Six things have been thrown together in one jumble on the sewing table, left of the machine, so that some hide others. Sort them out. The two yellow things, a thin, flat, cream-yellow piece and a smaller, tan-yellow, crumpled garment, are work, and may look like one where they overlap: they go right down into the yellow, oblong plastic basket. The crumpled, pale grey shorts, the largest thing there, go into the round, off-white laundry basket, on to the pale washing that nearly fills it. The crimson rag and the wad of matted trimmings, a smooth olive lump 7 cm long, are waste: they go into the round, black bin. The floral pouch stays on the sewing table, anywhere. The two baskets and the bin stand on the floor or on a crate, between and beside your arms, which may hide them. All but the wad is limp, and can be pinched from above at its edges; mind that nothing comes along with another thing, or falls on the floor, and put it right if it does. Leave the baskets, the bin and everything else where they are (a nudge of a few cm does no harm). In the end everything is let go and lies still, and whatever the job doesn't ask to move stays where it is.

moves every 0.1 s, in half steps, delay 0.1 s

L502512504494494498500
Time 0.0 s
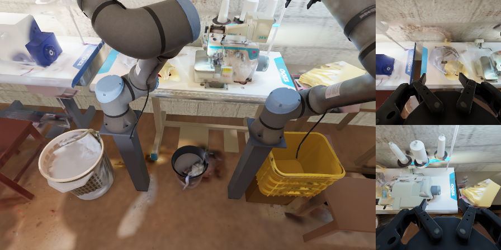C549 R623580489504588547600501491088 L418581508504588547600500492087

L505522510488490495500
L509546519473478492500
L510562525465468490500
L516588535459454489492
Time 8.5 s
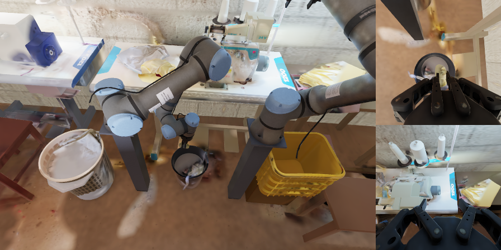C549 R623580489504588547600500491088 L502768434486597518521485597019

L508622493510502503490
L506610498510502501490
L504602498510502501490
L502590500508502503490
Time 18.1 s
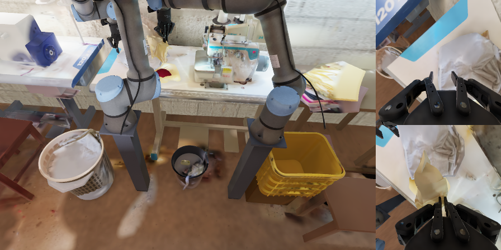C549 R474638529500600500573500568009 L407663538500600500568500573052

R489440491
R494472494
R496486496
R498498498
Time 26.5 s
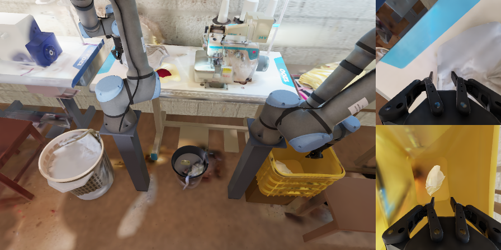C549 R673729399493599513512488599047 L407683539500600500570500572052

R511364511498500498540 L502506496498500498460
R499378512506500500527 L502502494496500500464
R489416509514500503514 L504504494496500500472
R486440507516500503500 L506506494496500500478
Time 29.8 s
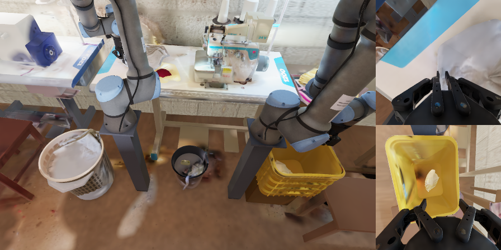C549 R673699401492598517511484598088 L408682539500600500570500572017

L504504498
L504504498
L504504498
L504504498
L504504498
L504504498
L504504498
L504496498500500498532
L504488498500500498533
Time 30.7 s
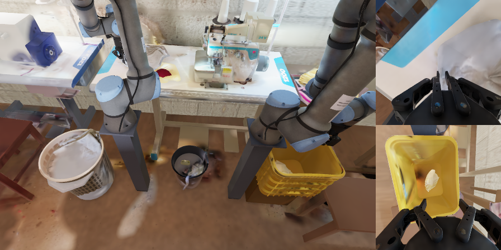C549 R673699401492598517511484598088 L408682539500600500570501572017

L502488498500500498533
L500494500500500500523
L500500500500500500510
hold
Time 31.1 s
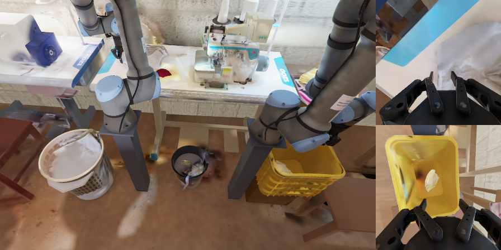C549 R673699401492598517511484598088 L408681538500600499569500572050

L500502500500500500460
L500502500500500500460
L500502500500500500460
L502502500498500500467
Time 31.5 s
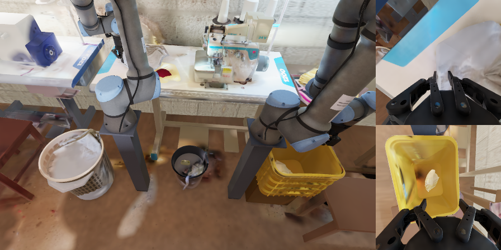C549 R673699401492598517511484598088 L408681538500600500569500572017

L502502500498500500483
L500502500500500500490
L500500500500500500492
L500500500500500500492
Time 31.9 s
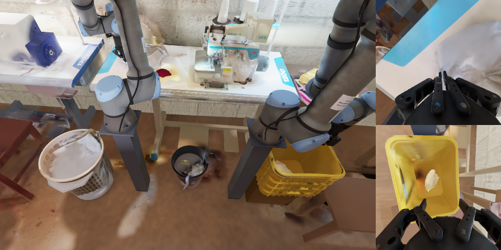C549 R673699401492598517511484598088 L408681538500600499569500572007

L500498500500500500493
hold
hold
hold
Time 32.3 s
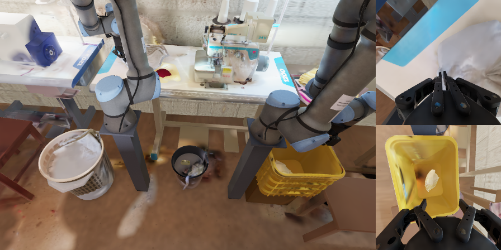C549 R673699401492598517511484598088 L408681538500600499569500572007

L500480500
L500462500
L500422502
L498396502
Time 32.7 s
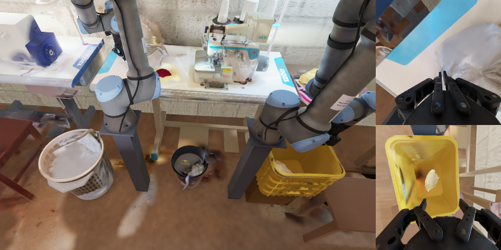C549 R673699401492598517511484598088 L408677538500600499569500572007

L498368502
L500360502
L500352504
L500352504
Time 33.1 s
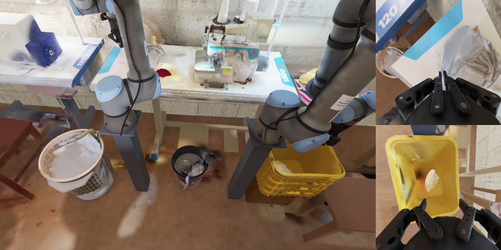C549 R673699401492598517511484598088 L408653538500600499569500572007

L517368521
L534382536
L545408547
L545426547
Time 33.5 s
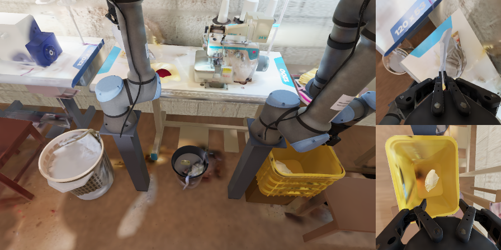C549 R673699401492598517511484598088 L413627544500600500569500572007

L543442545
L541446543
L539446539
L539446539
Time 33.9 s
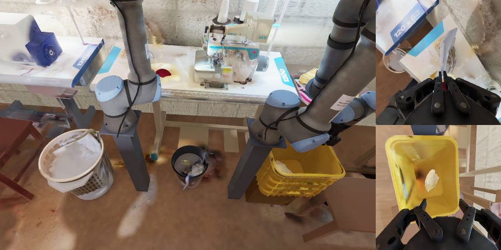C549 R673699401492598517511484598088 L420617551500600500569500572007

L534442536
L530438534
L522444523
L513452515
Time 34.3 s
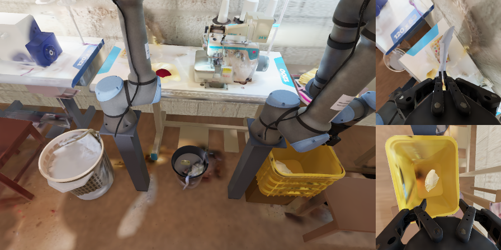C549 R673699401492598517511484598088 L426605558500600500569500572007

L506476506
L502490504
hold
hold
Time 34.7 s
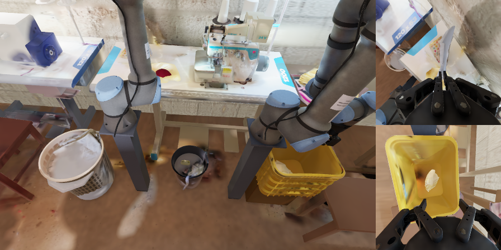C549 R673699401492598517511484598088 L427601558500600500569500572007

hold
hold
hold
hold
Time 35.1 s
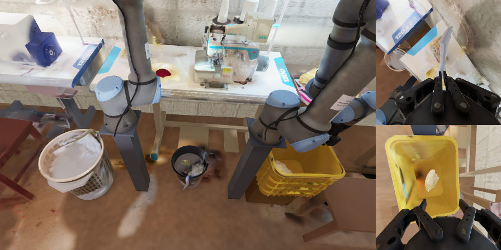C549 R673699401492598517511484598088 L427601559500600499569500572007

hold
hold
hold
hold
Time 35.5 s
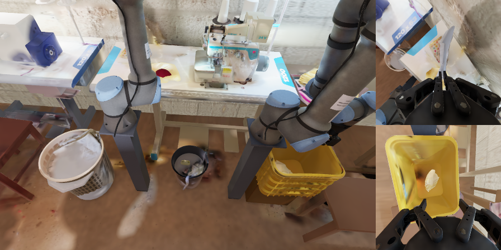C549 R673699401492598517511484598088 L427601559500600499569500572007

hold
hold
hold
hold
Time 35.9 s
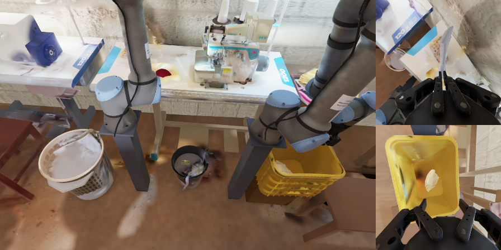C549 R673699401492598517511484598088 L427601559500600499569500572007

hold
hold
hold
hold
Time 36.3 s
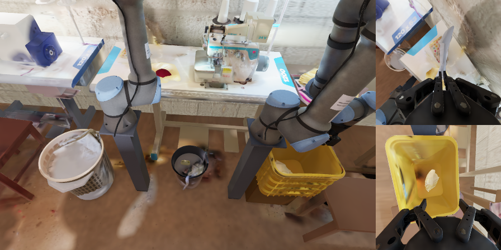C549 R673699401492598517511484598088 L427601559500600499569500572006

hold
hold
hold
hold
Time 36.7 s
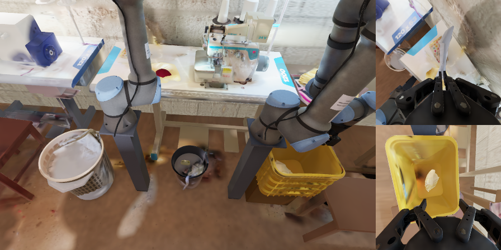C549 R673699401492598517511484598088 L427601559500600499569500572006

hold
hold
hold
hold
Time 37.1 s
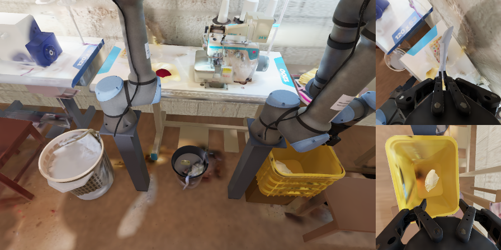C549 R673699401492598517511484598088 L427601559500600499569500572006

hold
hold
hold
hold
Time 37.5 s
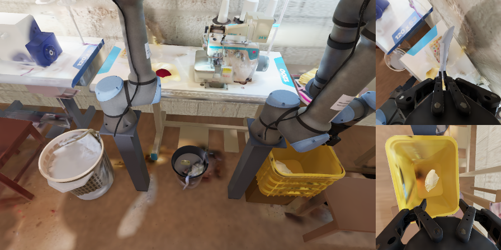C549 R673699401492598517511484598088 L427601559500600499569500572006

hold
hold
hold
hold
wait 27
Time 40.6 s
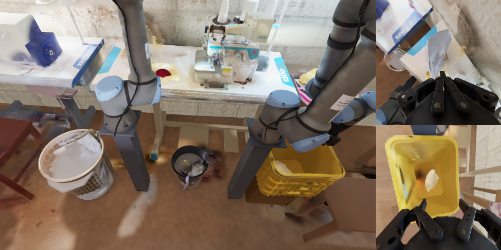C549 R673699401492598517511484598088 L427601559500600499569500572000

hold
hold
hold
hold
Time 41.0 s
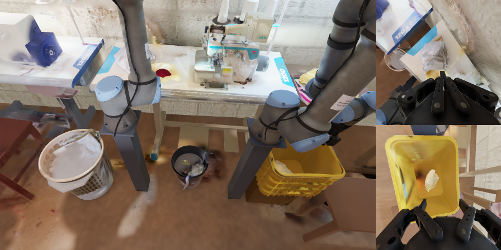C549 R673699401492598517511484598088 L427601559500600499569500572000

hold
hold
hold
hold
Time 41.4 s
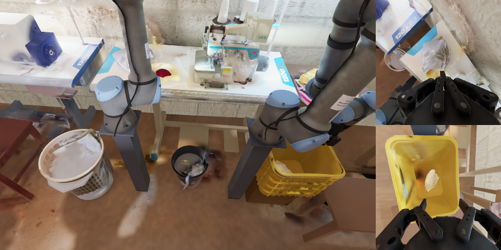C549 R673699401492598517511484598088 L427601559500600499569500572000

hold
L495500488
L490498475
L479498453
L474496440500502500500
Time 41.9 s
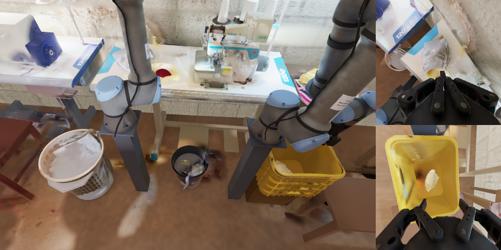C549 R673699401492598517511484598088 L426601555500600499570500572000

L464496418
L459494405500504500500
L448494383
L443494372500504500500
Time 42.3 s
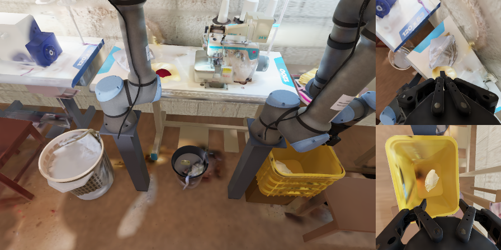C549 R673699401492598517511484598088 L419601540500600499571500571000

L438494360
L438496358500504500500
L438498356
L438502354500504500500
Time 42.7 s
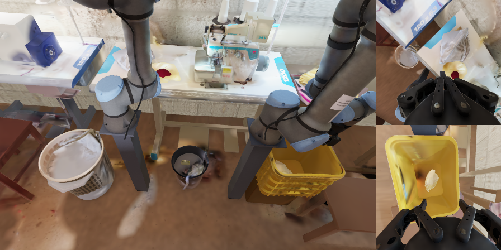C549 R673699401492598517511484598088 L407600512501600499573500569000

R493488513498500502500 L438506354500504500500
R486478525494502504500 L436510356
R467454548488502507500 L436520358500504500500
R452440563487504509500 L434528360
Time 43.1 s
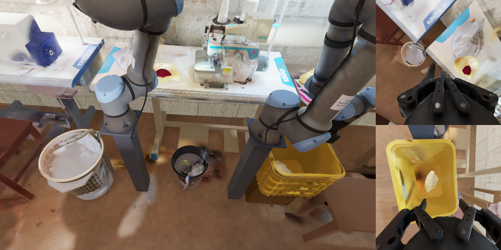C549 R671697404491598515512486598088 L397601489501600499574500567000

R429424583485504509500 L435546366500504500500
R416422590482504507500 L435560372500504500500
R404424593482504503495 L436584386
R396432587484504503495 L435596396500504500500
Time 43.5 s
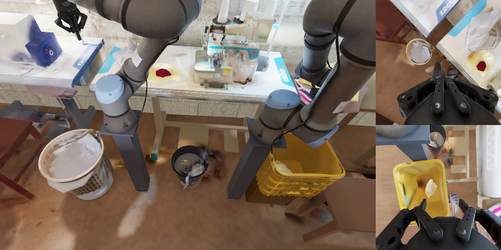C549 R658683419486599505515497599088 L385610464501600499576500565000

R387440582488506501489 L438612410
R379446578490504499493 L438618418500504500500
R372454571494504496490 L445628432
R366460565494504496500 L450634439500504500500
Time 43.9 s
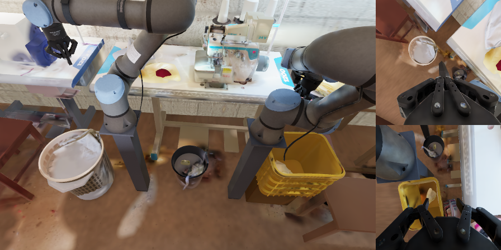C549 R634671436486599497518506598076 L371634446500600499577500563000

R361468555496504494493 L454642449
R357472548498504494500 L455644455500504498500
R354476538502504494495 L456646467
R352480528502504494500 L454648475
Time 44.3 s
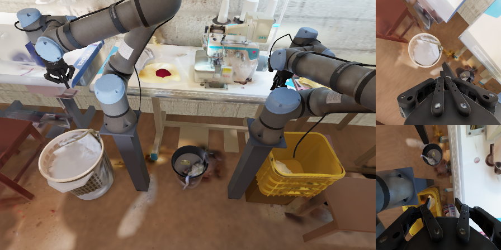C549 R611666445489599496521507598069 L364657439501600499579500562000

R349484520503502492500 L455650485500502498500
R349486518503502492500 L455650489500504498500
R347486516506502494500 L458650495
R349488514504502494500 L460650497500504500500
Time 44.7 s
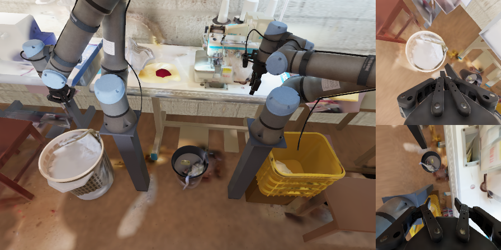C549 R583663449494600498523504597067 L355684436501600499580500560000

R346488512506502494494 L445640484
R347490514505502492494 L430630471500504498500
R347492516506502494492 L406606450
R349492518506502494500 L398592441500504500500
